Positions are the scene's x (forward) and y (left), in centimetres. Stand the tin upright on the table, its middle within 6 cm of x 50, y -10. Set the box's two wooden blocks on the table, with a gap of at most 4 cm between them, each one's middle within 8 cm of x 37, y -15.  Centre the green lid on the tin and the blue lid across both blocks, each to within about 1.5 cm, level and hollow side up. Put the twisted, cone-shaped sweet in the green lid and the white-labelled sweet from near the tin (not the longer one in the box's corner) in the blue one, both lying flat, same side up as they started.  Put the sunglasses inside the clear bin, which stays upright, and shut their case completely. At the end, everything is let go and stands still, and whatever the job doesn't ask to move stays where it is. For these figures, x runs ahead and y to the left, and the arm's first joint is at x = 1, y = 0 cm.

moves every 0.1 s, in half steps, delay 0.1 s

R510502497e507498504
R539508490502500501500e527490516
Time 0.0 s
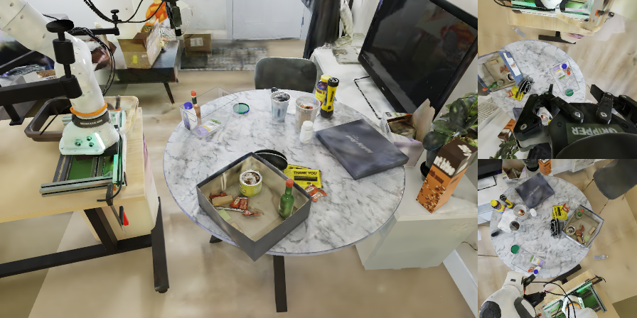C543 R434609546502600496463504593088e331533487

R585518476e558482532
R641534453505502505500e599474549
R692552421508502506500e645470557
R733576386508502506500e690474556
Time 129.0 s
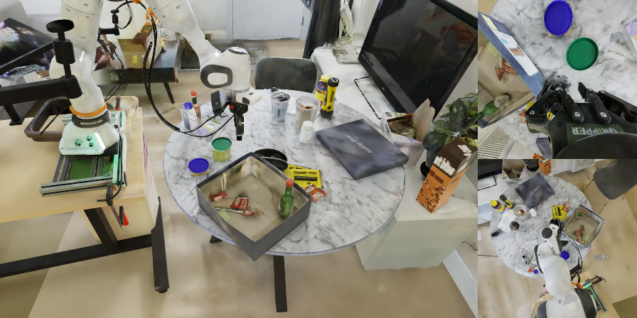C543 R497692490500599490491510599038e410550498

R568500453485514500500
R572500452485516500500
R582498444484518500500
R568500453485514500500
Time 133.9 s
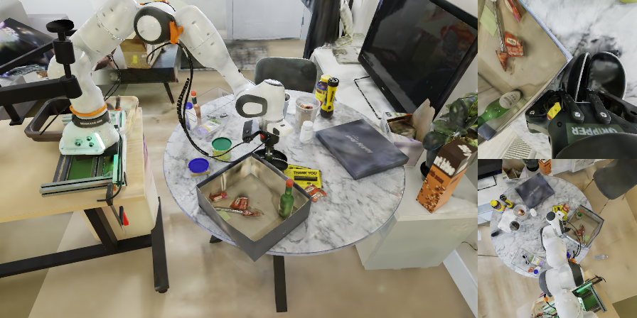C543 R524715469498598480510520598038e431580495

R502502501502498499462
R501502502502500499462
R501502502500500500465
R501502502500500500476
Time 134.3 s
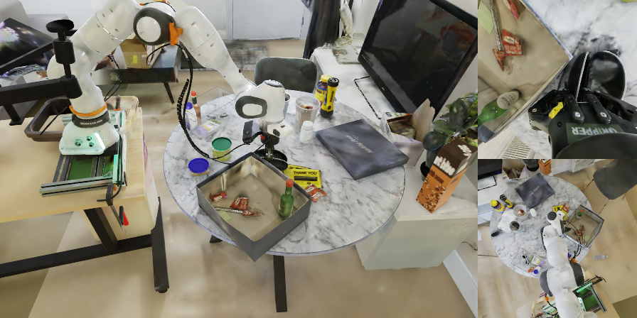C543 R525714470499598482509518598016e431580494

R494506500499500502485
R491508498499500502485
R493506498499500502485
R493506498
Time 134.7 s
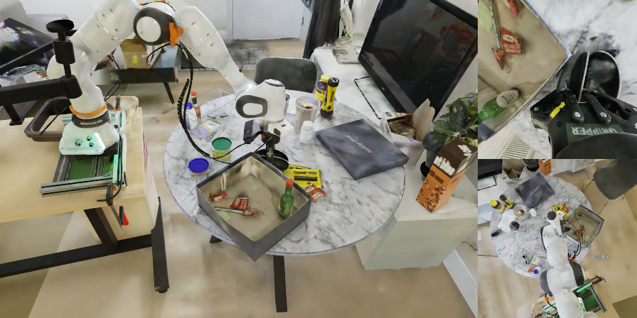C543 R525714470499598482509518598015e431580496

R493506498
R493506498
R493506498
R492502500490500503490
R493500504481500505490
R494496508467500507490
R493494512454502508490
R496492516448504505490
R500492515446504506490
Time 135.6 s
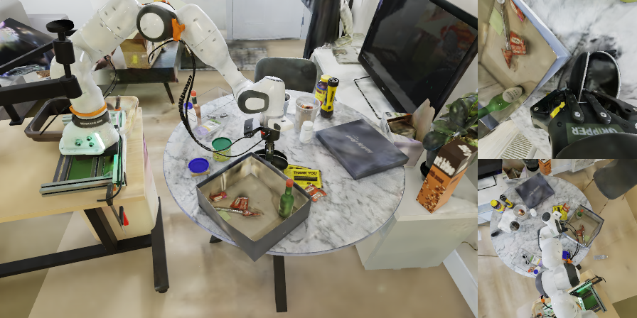C543 R524713472496594466507534594015e431582503

R503492512452504504490
R508494506459502502490
R508496500473502499490
R509498496483502498490
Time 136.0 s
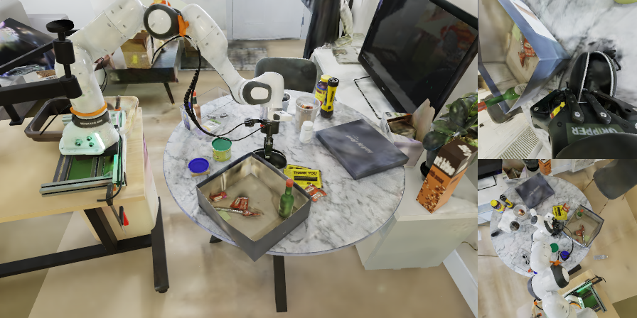C543 R524712474493585448505553585015e431586513

R509500494491504496490
R508500492493504496490
R508500492495504495490
R508500492495502495490
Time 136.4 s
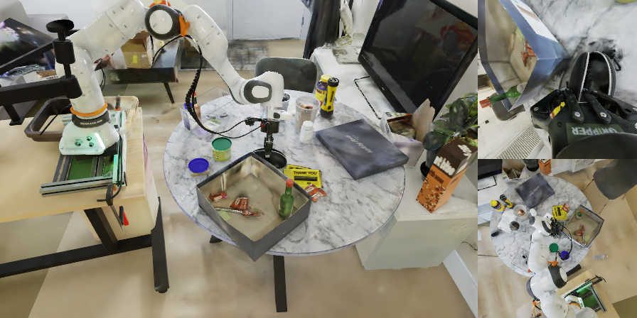C543 R524712474493584446505554584015e431587515

R508500492495502495490
R508500492495502497490
R508500492495502497528
R508500492495502497528
R508500492495502497528
R513494495495502495518
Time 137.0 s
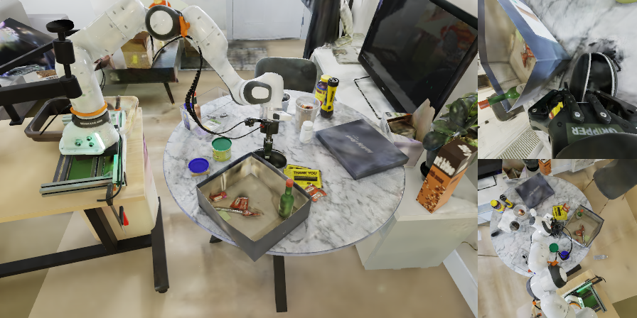C543 R522714474492584446505555584034e431588515

R517484495497502495509
R516480498497502495500
R508482500
R500488500
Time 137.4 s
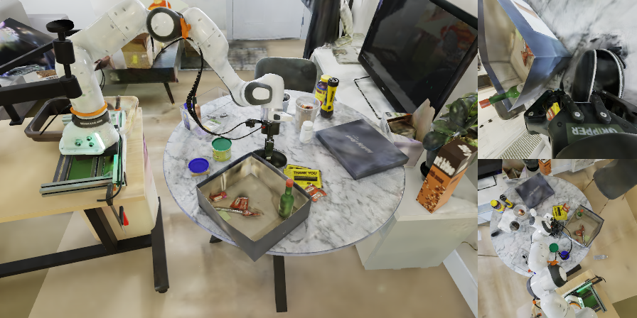C543 R525713473494583444507556583043e431589515

R494494502
R492496502
R492496502
R495496503
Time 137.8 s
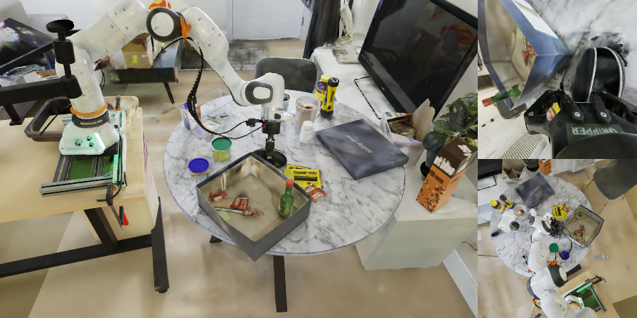C543 R525713473494583444508556582043e431589515

R497478519
R499460535
R501440551
R503430559
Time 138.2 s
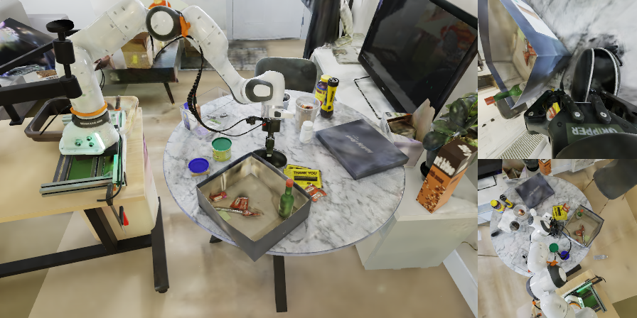C543 R525709476494582444507557582043e430587516

R502430557
R501436551
R500460533
R498480515
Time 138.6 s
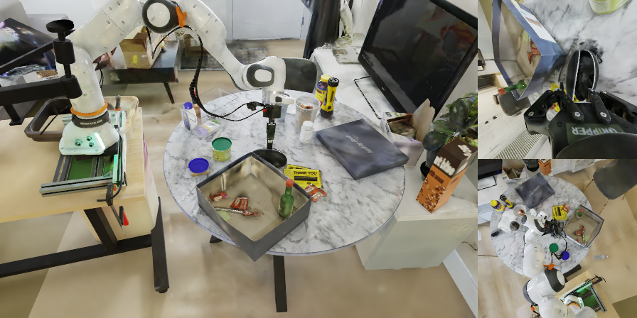C543 R526699485494582444507557582043e428583519

R497498503
R497504497
R497506497
R497506497
R497506497
R498506499
R499504498
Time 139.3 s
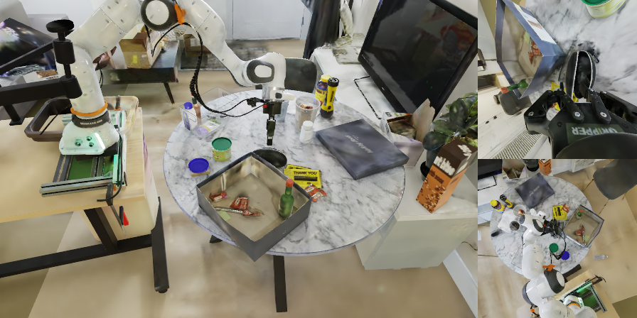C543 R526698485494582444508557582043e427581519

hold
hold
R502502501
R502502501
R503502503
R503502503
R503502503
R502502501
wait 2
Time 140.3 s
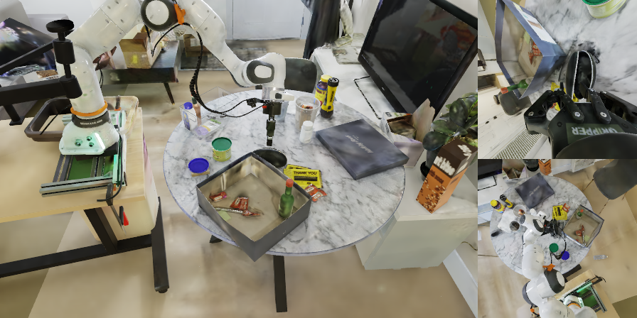C543 R526698485494583444508556582043e427581519

hold
hold
R482510511498500501540
R464516522496500501540
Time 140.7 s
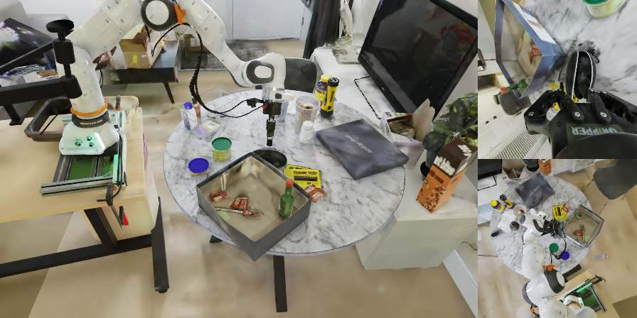C543 R526698485494583444507556582046e427581520

R448522532494500500540
R438520541492500500532
R434516540489502499523
R431510536489502499513
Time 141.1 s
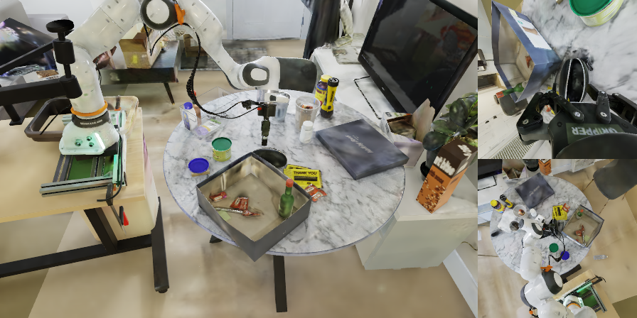C543 R519704491493581442506559581084e425581523

R449506517491502498500
R467504498493502498500
R482504480
R494504470
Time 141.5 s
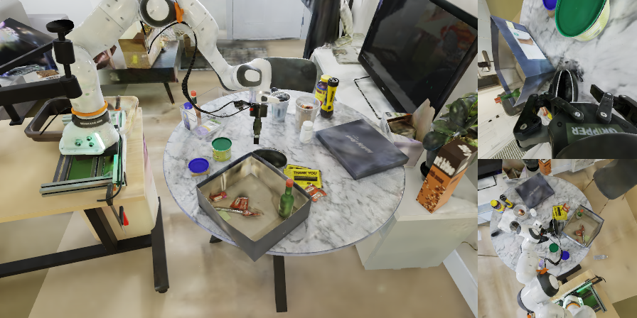C543 R512708494493579439506561579087e424581526

R500508467
R504514468
R507518469
R507520471
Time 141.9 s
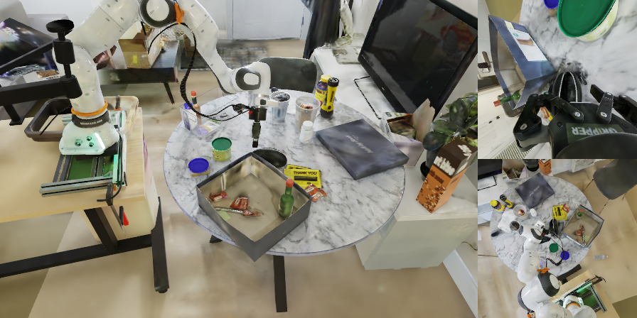C543 R512710490493579440507561579087e424581526

R508518475
R508510482
R511508485
R511506485
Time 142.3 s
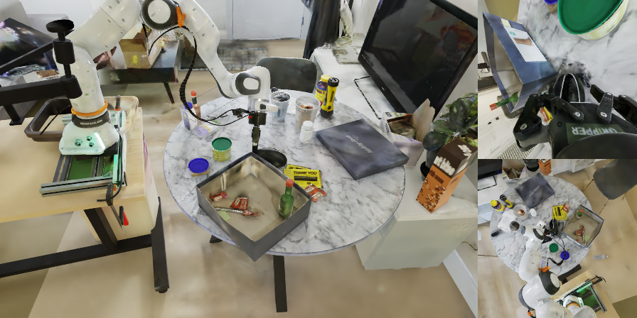C543 R512713488493579440507561579087e425583525

R512508482
R513508480
R512506484
R513502486
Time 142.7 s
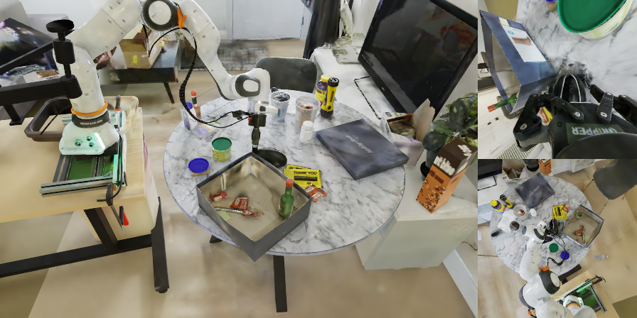C543 R511715487493579440507561579087e426584525

R514498490
R514496492
R514496492497500497460
R513496495498500499460
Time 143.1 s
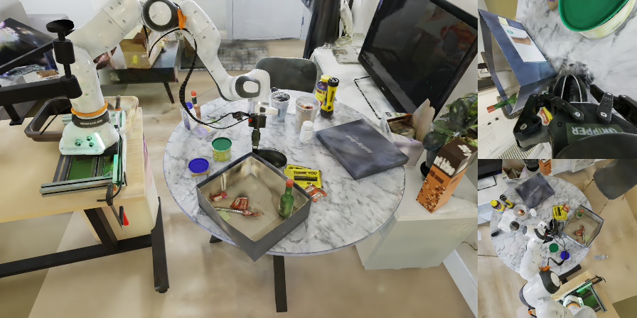C543 R512715486493579440507561579085e426584524

R509498496498500499460
R506500498498500499460
R500504500498500501460
R498504501498500501460
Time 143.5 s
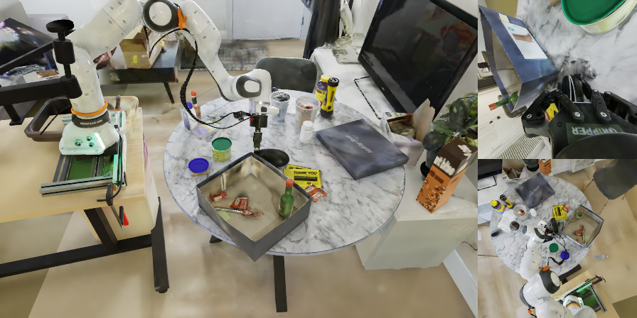C543 R513714485494579439508561579044e426585524

R498502501498500501460
R496500501500500500460
R496500501500500500460
R496500501500500500460
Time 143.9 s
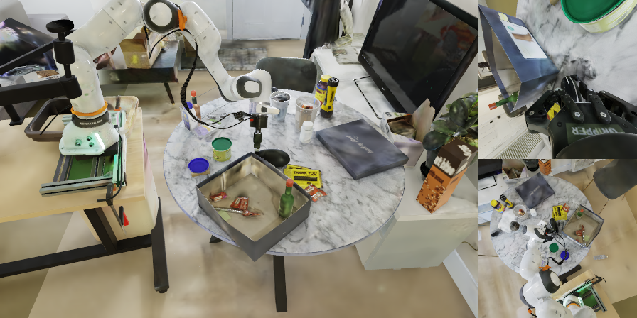C543 R514714485494579439508562578040e426585525

R496500501
hold
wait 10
R496500501501500502540
R498500501501500502540
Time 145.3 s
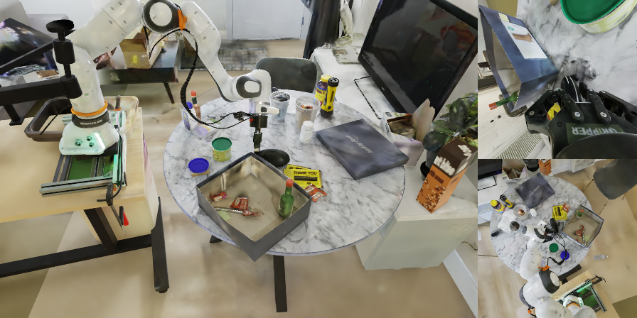C543 R513714485494578438508562578040e426585525

R498500501501502502540
R501498502500500500540
R502498501502500499530
R502496501502500499521
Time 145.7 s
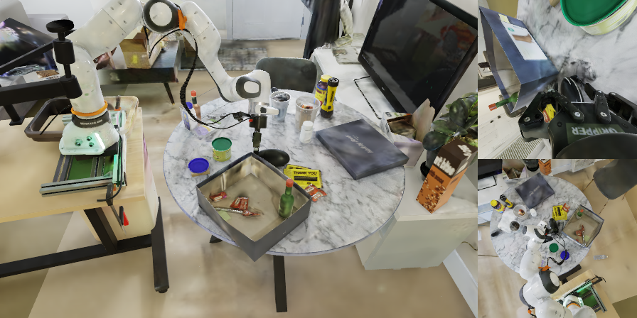C543 R513715485494578438507562578076e426585525

R502496501502500499512
R502496501
R502496501
R502498501
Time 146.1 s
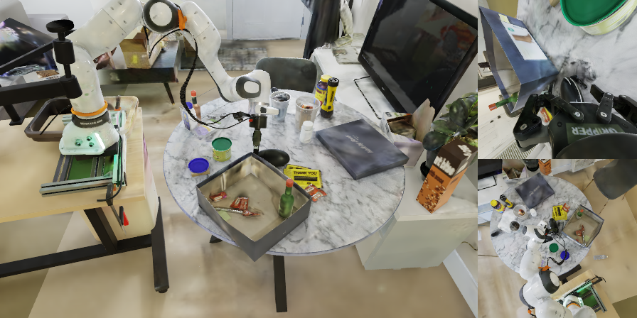C543 R513715485494578438507562578088e426585525

R502498501
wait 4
R501488520
R505474542
R505452559
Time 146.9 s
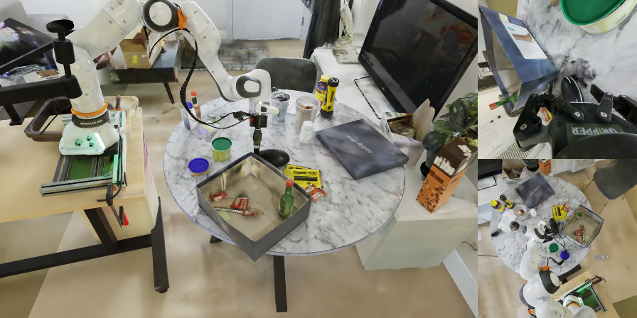C543 R514714487495579439508561579088e425584525

R504434563501502502500
R499400535507504502500
R495376505513504503500
R487374452519504503500
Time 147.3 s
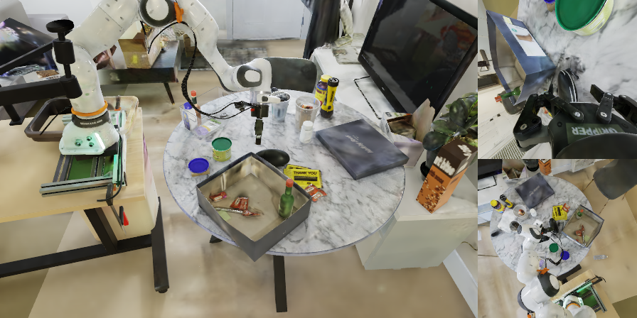C543 R517703494497581442509559581088e423577524

R476382409524502504500
R469416390522502505500
R469448390521500503500
R471472404519500501500
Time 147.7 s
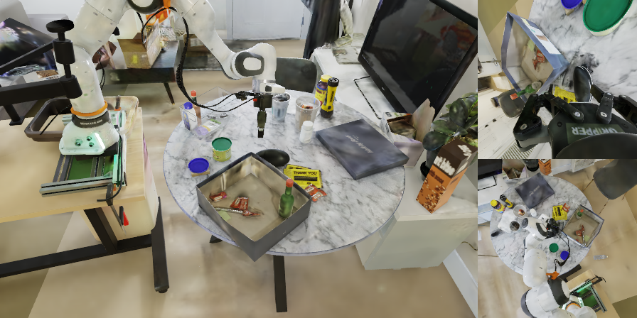C543 R516686479495587450510550586088e419565515

R476490440515498500500
R480498445513498501460
R483500442513498501460
R485500427515498500460
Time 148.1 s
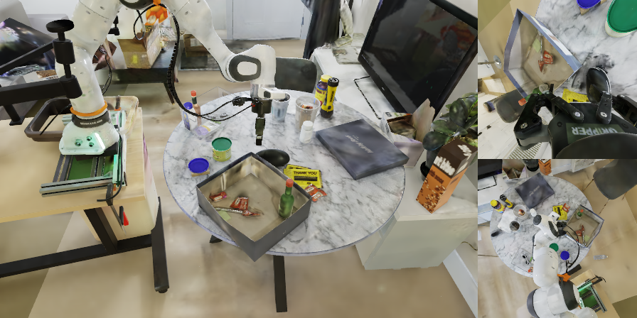C543 R514685468496590456510544589075e418560507

R489500441513498501460
R489498435513498501468
R489498435513498501477
R491498426515498500487
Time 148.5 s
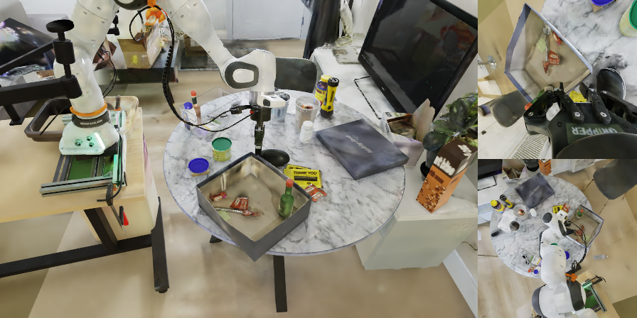C543 R513684456496592461511539591035e418559501

R491500442510498499500
R492502438512498499500
R492504436512498499500
R491506426515498500500
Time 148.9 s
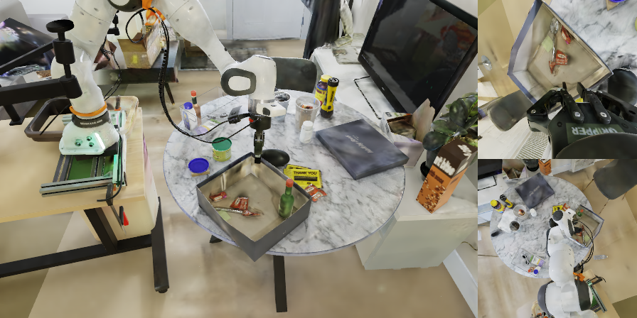C543 R512684444497594466511534593031e418558495

R493504440513498501500
R498512436513498501500
R502520435514498498500
R506530426516498498500
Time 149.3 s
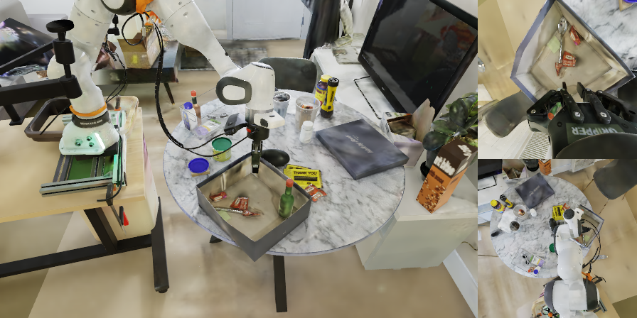C543 R509684434497596472511528595031e418558488

R509528440512498499500
R512548441512498499500
R515568447515498500500
R517586444516498500500
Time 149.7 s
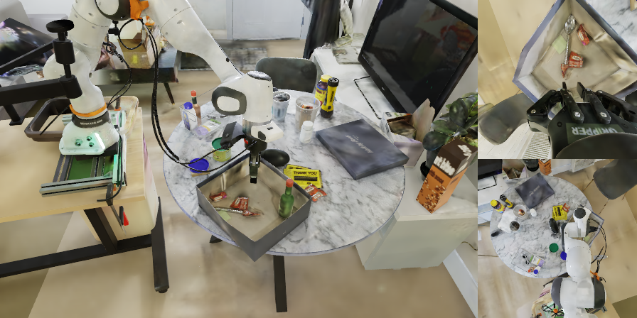C543 R508687424498598479512521597031e419560481

R517574452512498499500
R519584460512498499500
R520588472512498499500
R520590482512498499500
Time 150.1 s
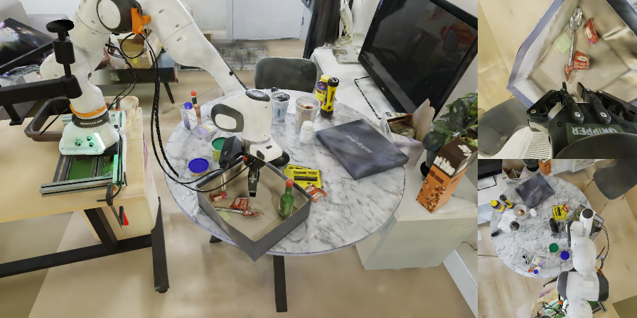C543 R507697418498599486512514598031e422566474

R520586482510498499500
R519568485508498500500
R518560489
R518552491
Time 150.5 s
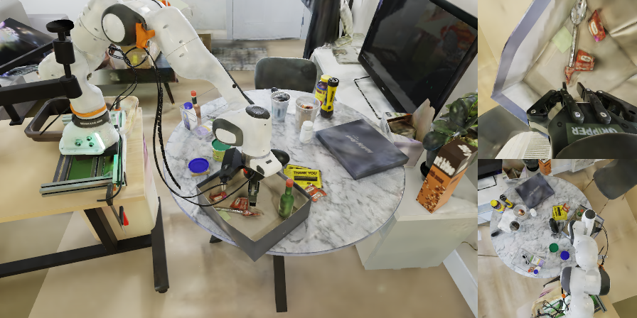C543 R508706417498600491512510599031e425572471

R517548495
R515546496504498499500
R514544496
R511542495
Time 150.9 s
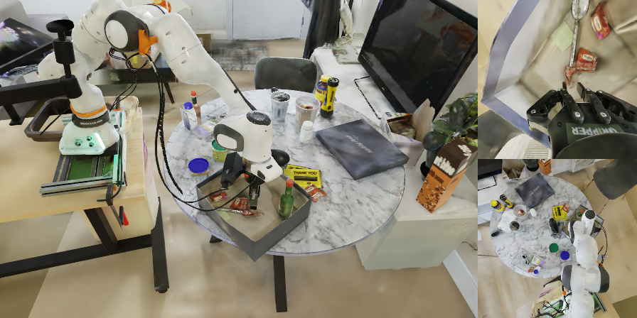C543 R509709417499600492512508599031e426575469

R511542493
R511542495
R511536495
R509532496
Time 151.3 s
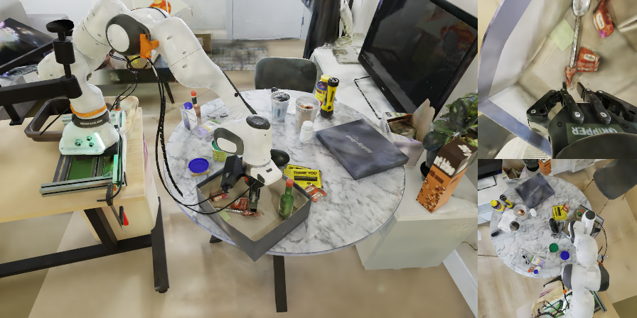C543 R509712416499600492512508599031e426577468

R509526496
R509522496
R509522496
R509522496
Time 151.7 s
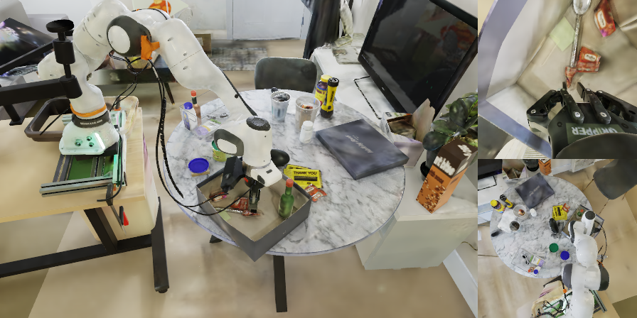C543 R509713416499600492512508599031e427578468

R507520496
R506516498
R504508499
hold
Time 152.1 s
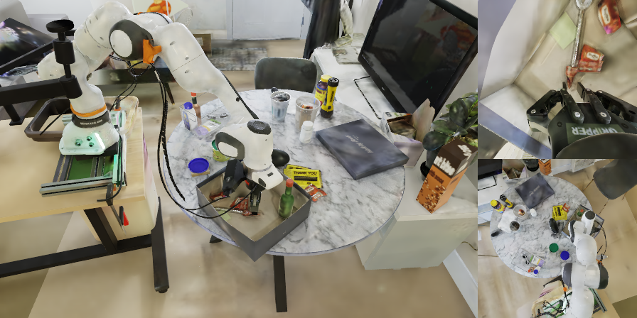C543 R510716416499600492512508599031e428580468

hold
R498494501
R496496501
R494496502
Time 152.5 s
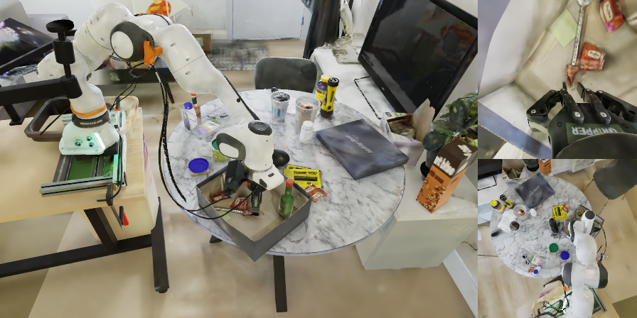C543 R510716416499600492512508599031e428581468

R495498503
R495498503
R495498503
R495498503
R495498503
R495508503502506501500
R496516501502512501500
R498520499500514500500
R501526496500516500500
R503528495498516501500
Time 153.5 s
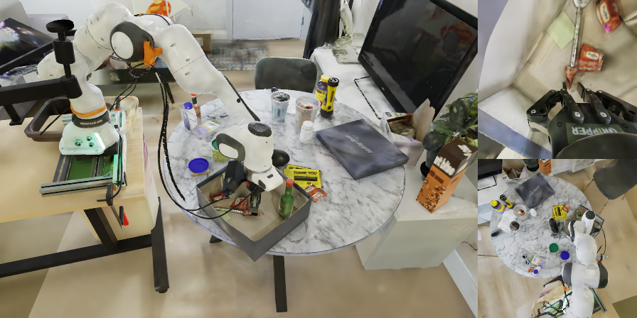C543 R509717416499600494515506599032e428581467

R504530493498516501500
R508528492498512499500
R510528491496510499500
R512522491496508499500
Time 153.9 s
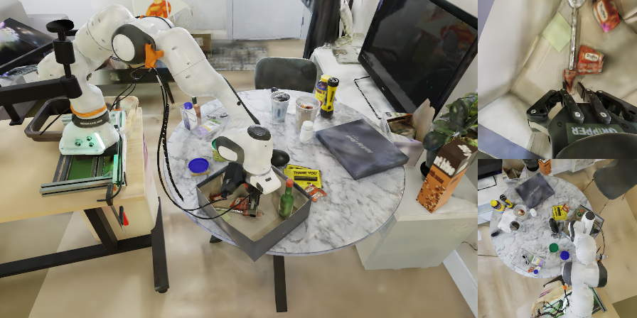C543 R508720417498600495519505598032e429583467

R513516488496506499500
R513512488495506497500
R514510490495506497500
R512508491496506499500
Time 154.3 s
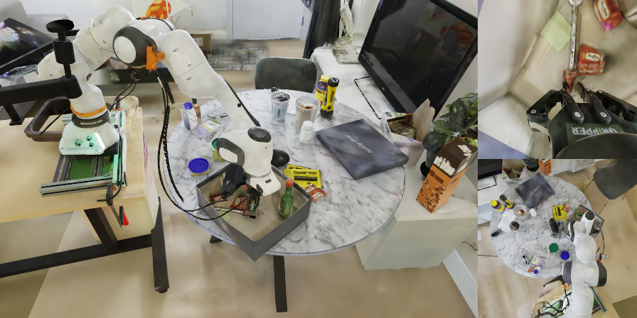C543 R508721417497600495520505598032e429584467

R512508489496504499500
R510508491
R506508492
R502506493
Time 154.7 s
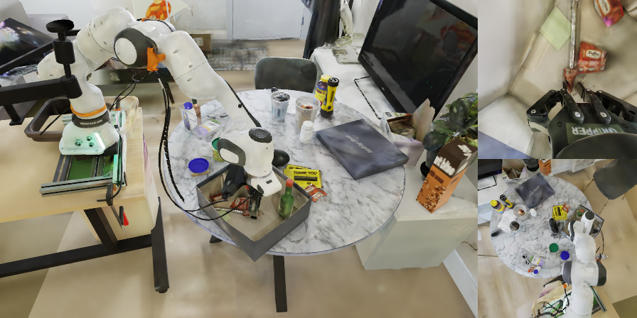C543 R510722416498600495522506597032e429585467

R500502494
hold
hold
R500500500498500501468
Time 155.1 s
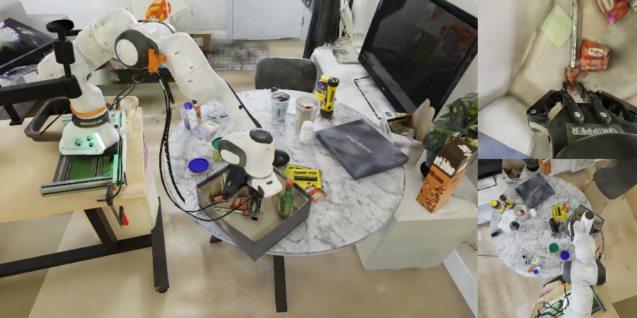C543 R510722416498600494522507597032e430586467

R498500501500500500468
R498500501500500500471
R498500499500500500481
R498500499500500500484
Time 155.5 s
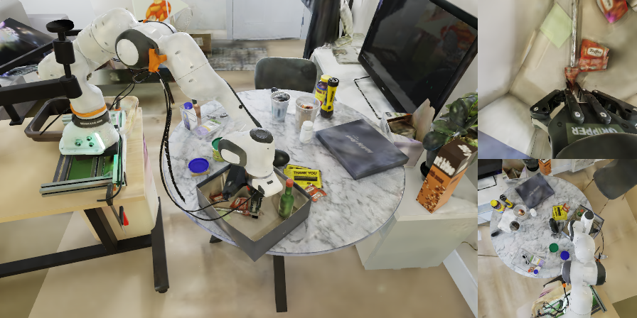C543 R510722416498600493522507597016e430586467

R498500499500500500484
R498500499500500500484
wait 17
R499470502
R499442502
R497396511
R490356519
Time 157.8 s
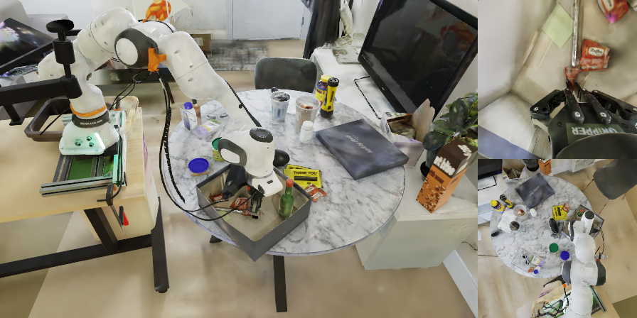C543 R511719415499600492522508597016e428582468

R475338548
R461334572
R457378565
R449410573502502506490
